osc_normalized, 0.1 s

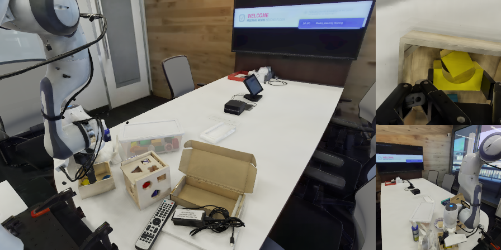R 354 271 26, 0 0 -100, 32 95 1, 62. Camera 75 -490 636, 69 56 -45, 62 -78 -2

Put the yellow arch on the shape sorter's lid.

[-0.011, -0.008, 0.031, 0.000, 0.000, 0.000, 0.51]
